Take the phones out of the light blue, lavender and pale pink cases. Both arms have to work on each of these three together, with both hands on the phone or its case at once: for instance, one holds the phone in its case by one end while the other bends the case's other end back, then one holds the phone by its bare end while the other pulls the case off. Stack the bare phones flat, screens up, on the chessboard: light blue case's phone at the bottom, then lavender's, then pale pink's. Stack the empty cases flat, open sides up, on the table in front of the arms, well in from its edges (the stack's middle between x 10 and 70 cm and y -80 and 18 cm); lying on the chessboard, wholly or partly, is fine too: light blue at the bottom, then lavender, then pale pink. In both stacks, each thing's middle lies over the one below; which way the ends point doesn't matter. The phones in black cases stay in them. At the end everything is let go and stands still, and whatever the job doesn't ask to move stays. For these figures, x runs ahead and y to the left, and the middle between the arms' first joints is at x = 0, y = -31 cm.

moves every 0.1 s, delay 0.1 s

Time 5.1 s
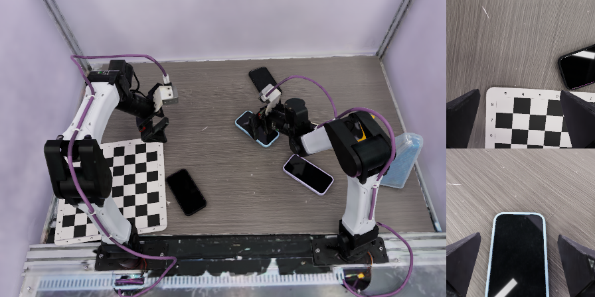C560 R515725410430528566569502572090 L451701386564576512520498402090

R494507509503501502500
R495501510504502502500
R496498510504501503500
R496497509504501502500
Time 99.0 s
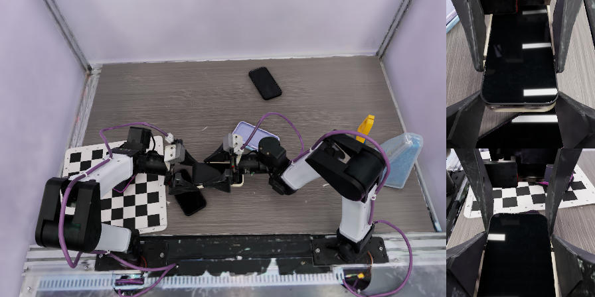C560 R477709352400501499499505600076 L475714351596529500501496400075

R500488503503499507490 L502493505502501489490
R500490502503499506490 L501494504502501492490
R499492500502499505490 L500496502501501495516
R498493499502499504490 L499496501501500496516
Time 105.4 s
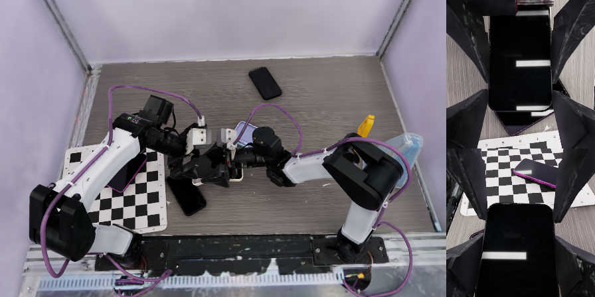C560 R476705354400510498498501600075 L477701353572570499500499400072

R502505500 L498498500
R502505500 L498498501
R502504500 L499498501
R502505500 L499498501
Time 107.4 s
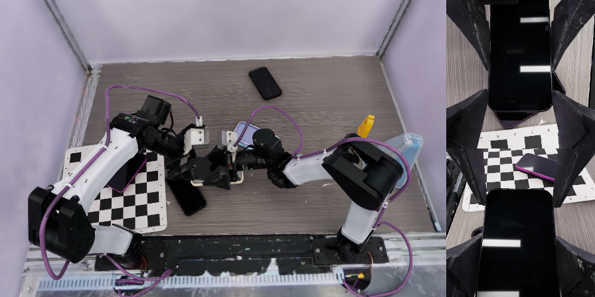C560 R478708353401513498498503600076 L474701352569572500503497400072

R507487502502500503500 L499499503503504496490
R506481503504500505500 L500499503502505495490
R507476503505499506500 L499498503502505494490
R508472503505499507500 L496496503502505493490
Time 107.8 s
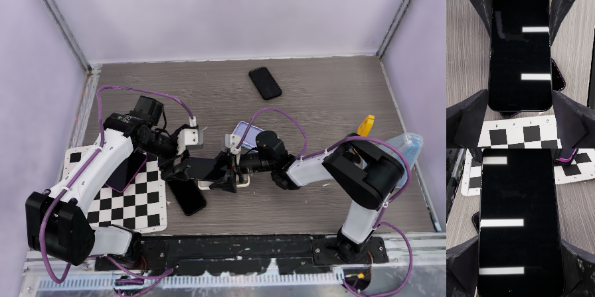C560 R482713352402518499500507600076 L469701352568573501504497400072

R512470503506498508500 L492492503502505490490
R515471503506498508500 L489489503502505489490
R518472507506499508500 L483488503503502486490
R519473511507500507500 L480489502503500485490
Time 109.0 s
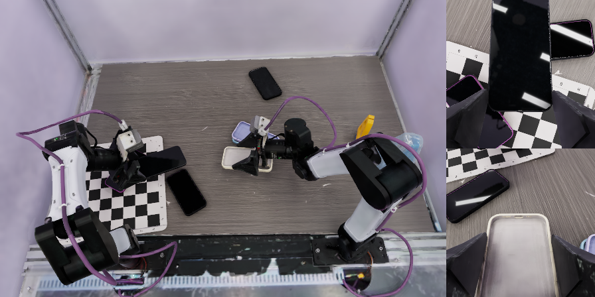C560 R500713370403518518520508598075 L435703354569562537546501411071

R512475562508518504500 L476511506508481484490
R513474562508518504500 L475510508510480484490
R512472559508517504500 L474510509512480485490
R512473556508517504500 L474510509512480486490
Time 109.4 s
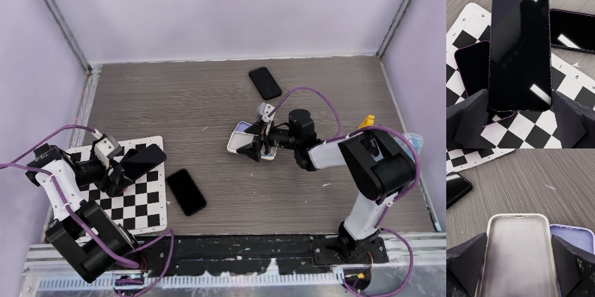C560 R505714383407519533534507594075 L422707353559557556569500427071

R509475548508514504500 L476509511513482487490
R507478542508512504500 L477508512513483487490
R503477533508509505500 L490505512512490488490
R500479527508506505500 L496506512510493488490
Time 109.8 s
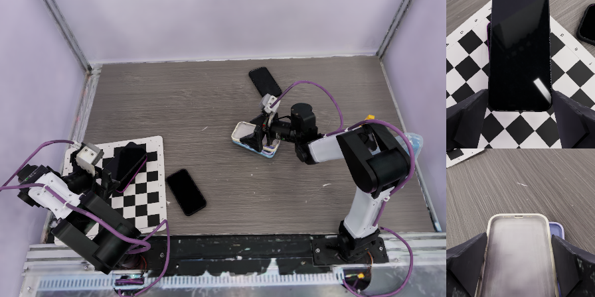C560 R509715392412521542544506589075 L410710353545552572584503445071

R498479523509505506500 L500507511510495488490
R497479523510504506500 L504511510509497488490
R497478522511504506500 L507514509508499488490
R497477521512504506500 L511514510508501489490
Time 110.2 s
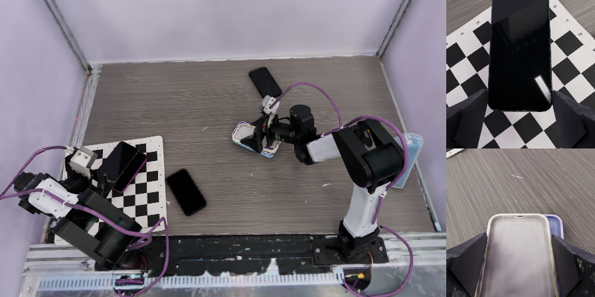C560 R509719393413523543546508588075 L405713354539550577588504453071

R497477521512503507500 L513513510508502489490
R498475520512503506500 L513507509508502490490
R498477518511503506500 L513506509508503489490
R498477517510503506500 L514506508507503489490
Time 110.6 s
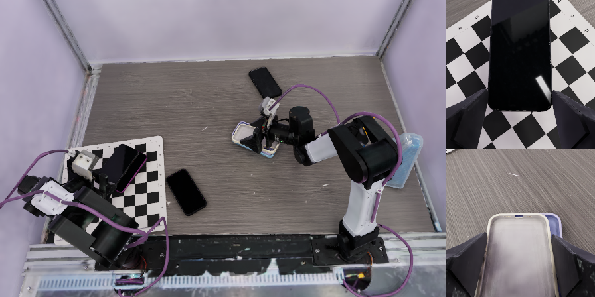C560 R509721394413522544547507588075 L405717355539549578588504454071

R498476517510503506500 L515506507507503489490
R498478516509503506500 L516506507507503490490
R498478516509503506500 L516507507507503490490
R498477516509503506500 L516507507507503490490
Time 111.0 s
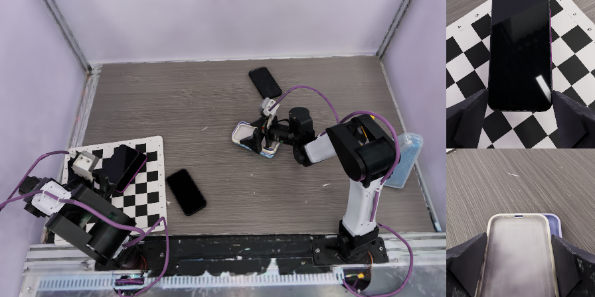C560 R509722394413521544547507588075 L404719355539549578589504454071

R499476515509503505500 L516506507507503489490
R499475515509503505500 L516504506507503489490
R499474515509503505500 L516502506507503489490
R499474516509503505500 L517501506507503489490
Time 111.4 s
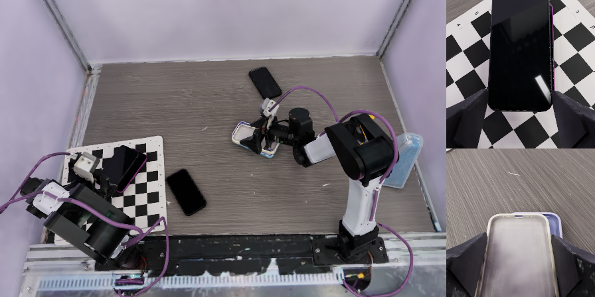C560 R509723394413521544547507588075 L404720355538549578589505454071

R499474516509503505500 L517500506507503489490
R498474515509503505500 L517500506507504489490
R498476513508502505500 L516499506506503490490
R497480511507501504500 L512495506506503493490
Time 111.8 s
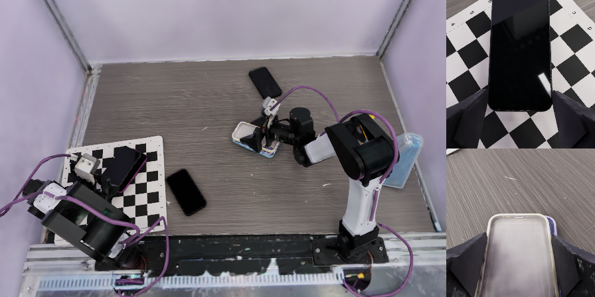C560 R509721396413519546548505588075 L406722355541547578589501454071

R498485508505500503500 L508492506506502496490
R499491504503500501500 L506492505505502497490
R500498500 L504494504503502498490
L502497502
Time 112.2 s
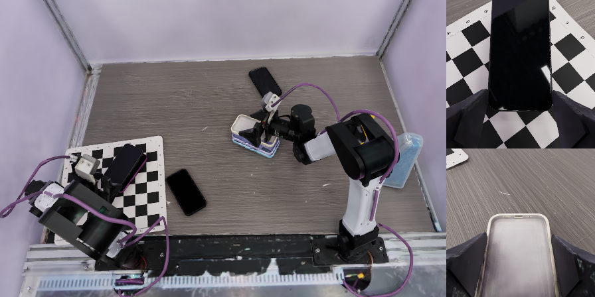C560 R509716399413513548549502587075 L408721356544541580588499452071

R500501498
R500501498
R500501498
R500501498
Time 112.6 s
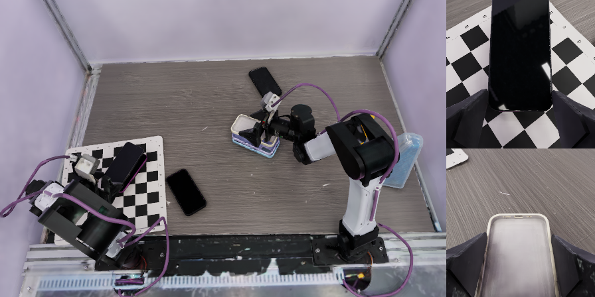C560 R509716399413513548549502587075 L408720356545540580588498452071

hold
R500501498
hold
hold
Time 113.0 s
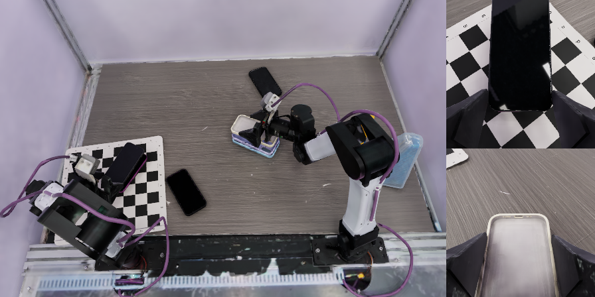C560 R509716398413514548549502587075 L409720356545540580588498452071

hold
hold
hold
hold
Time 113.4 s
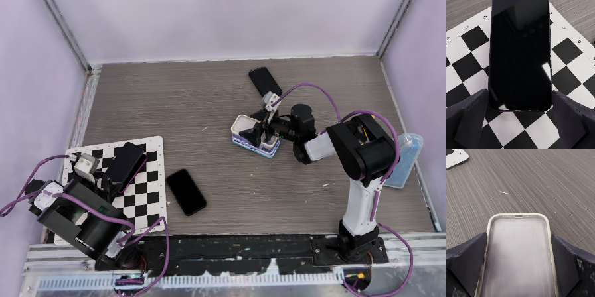C560 R509716398413514548549502587075 L408720357545540580587498452071

hold
R499504499 L500504499
R499508499 L500508499
R499515499 L500514499
R500522499 L500519499
R500527499 L500521499
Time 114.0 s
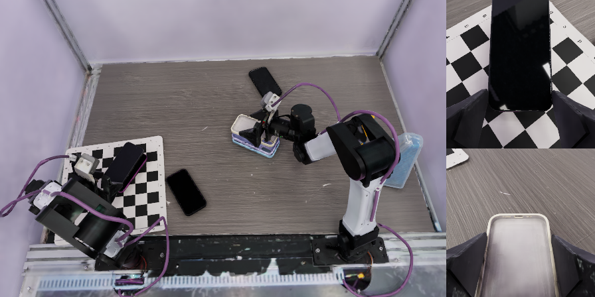C560 R509716399413513548549501587075 L408721357545540580587498452071

R500532498 L502521498
R500528498 L501517498
R500522498 L501514498
R500516498500500500515 L502510498500499502520
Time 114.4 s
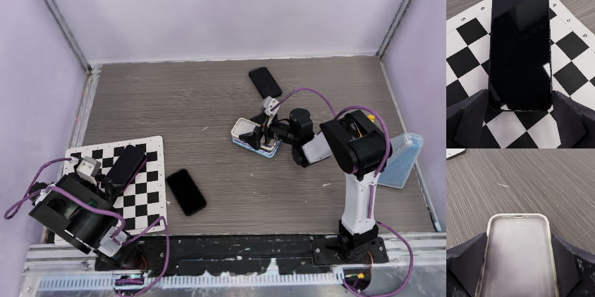C560 R509722399413514548549502587075 L408725357545540580587497452071

R500513498500500500515 L503507497500499501520
R500511498500500500512 L503503497500499501517
R500512498 L504500496
R500506497 L504488496
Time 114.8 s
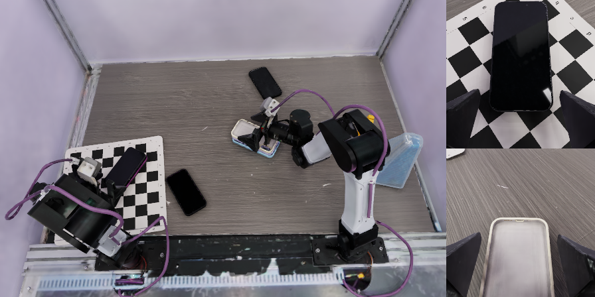C560 R509721399413512548549501587089 L407726357545540580587500451089

R500501497 L504477496
R501487496 L503463494
R502472496 L501454493
R505466495 L501454487497499497500
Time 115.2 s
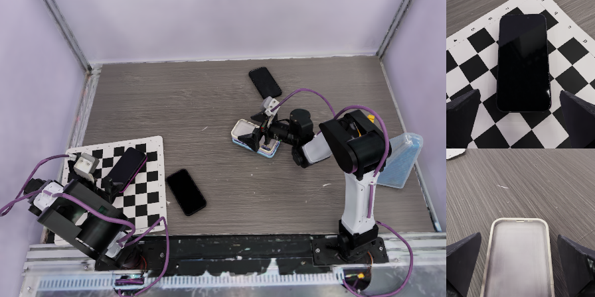C560 R509719399413512548549501587089 L406717358544539581587503451089

R508471494 L502458481496499495500
R510485493496500499500 L501463477496499494500
R515496492494500498500 L506478481496500494500
R517498490493499498500 L510492486496501494500
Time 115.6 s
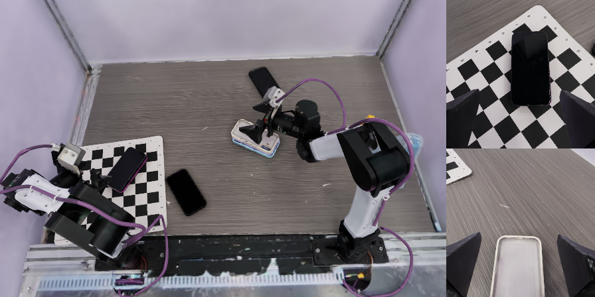C560 R510706398413509549549498587089 L403702355542540581588505452089

R517497488494499498500 L512502490496501494500
R514497487495498498500 L507504492497500496500
R511501488495498498500 L504504494497499497500
R509505489495498498500 L502505495497499498500
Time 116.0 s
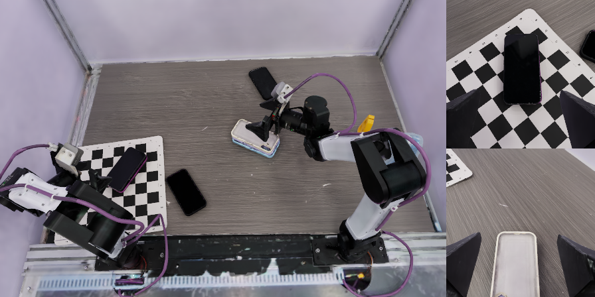C560 R515700396414510550550499587089 L405701353545539580587502450089

R509508490494498499500 L501504496498498498500
R508508491495498499500 L501505496498499498500
R506508493495499499500 L501504497
R505507493496499499500 L502504498
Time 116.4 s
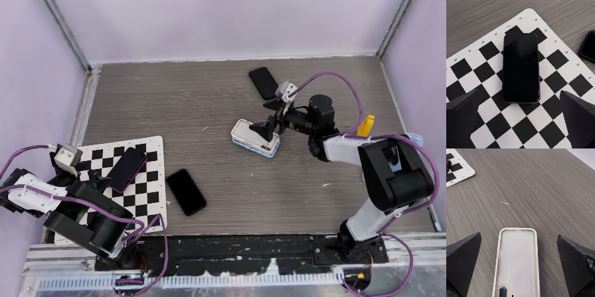C560 R517699395414511549550499587089 L405701353545539580587500451089

R505506493496499499500 L502504498
R506506493496499499500 L502504498
R506506494496499499500 L501503499
R505508495496499499500 L500502499
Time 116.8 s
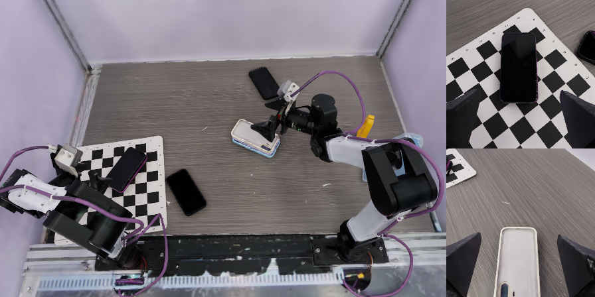C560 R519697394414511550550500587089 L406701352545539580587499451089

R503510495496498499500
R502512496496498499500
R502511496496499499500
R501511497497499500500
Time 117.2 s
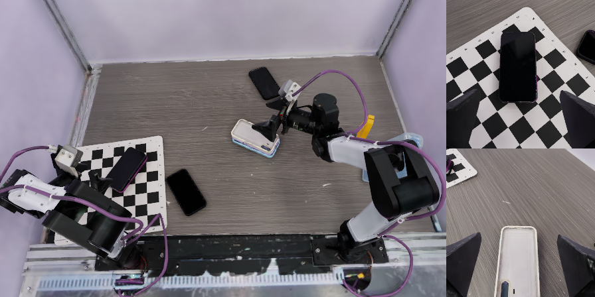C560 R519697393414511549549500587089 L406702352545539580587498451089

R501511497497499500500
R501509497497499500500
R501506499
R500505500
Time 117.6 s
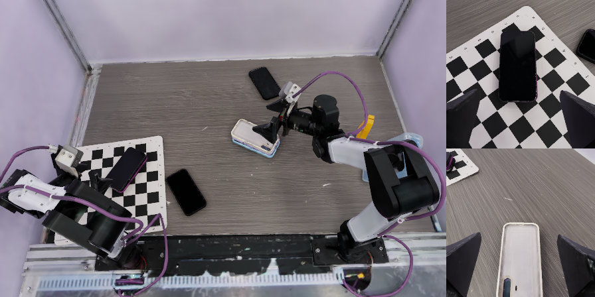C560 R520698392413512548549501587089 L406702352545540580587498451089

R500505500
R499505500
R499504501
R499502501
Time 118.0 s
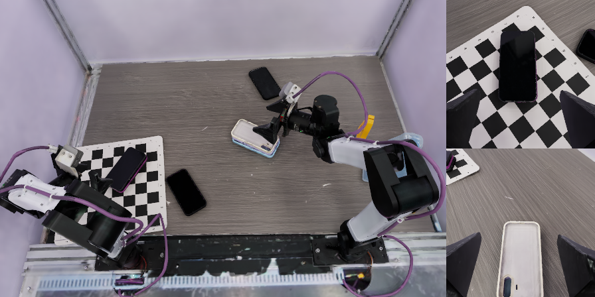C560 R520699392413513548549502587089 L406702352545540580587498451089

hold
R500498501
R500498501
R500498500
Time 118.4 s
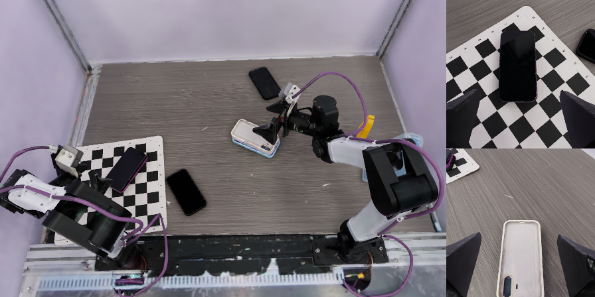C560 R520700392413513548549502587089 L406702352545540580587498451089

hold
hold
hold
hold
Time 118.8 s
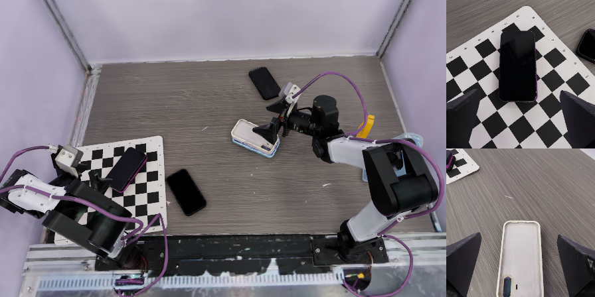C560 R520700392413513548549502587089 L406702352545540580587498451089

hold
hold
hold
hold
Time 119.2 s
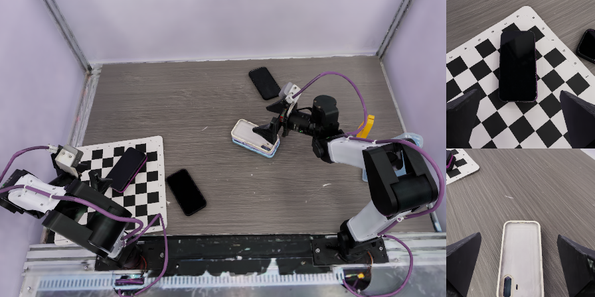C560 R520700392413513548549502587089 L406702352545540580587498451089

hold
hold
hold
hold
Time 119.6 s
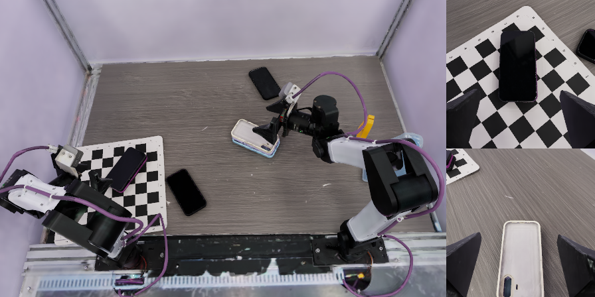C560 R520700392413513548549502587089 L406702352545540580587498451089

done
